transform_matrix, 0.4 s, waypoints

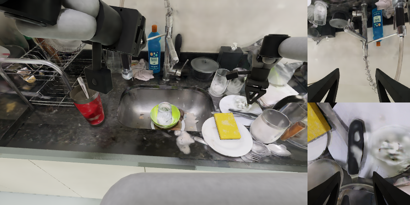R 501 -328 92, -24 -2 -97, 87 -46 -20, 45. L 390 108 384, 75 -33 -57, 40 91 1, 50. Base. Camera 62 60 529, 69 1 -72, 0 -100 -1
right matrix: 0.441 0.865 -0.238 0.501 0.888 -0.459 -0.023 -0.328 -0.129 -0.201 -0.971 0.092; gripper: 0.045
left matrix: -0.522 0.404 0.751 0.390 0.241 0.915 -0.325 0.108 -0.818 0.011 -0.575 0.384; gripper: 0.050
base: 0.000 0.000 0.000

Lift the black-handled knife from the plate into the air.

right matrix: 0.464 0.850 -0.247 0.484 0.875 -0.484 -0.023 -0.333 -0.139 -0.206 -0.969 0.033; gripper: 0.044
left matrix: -0.521 0.406 0.751 0.390 0.242 0.914 -0.326 0.108 -0.818 0.012 -0.574 0.384
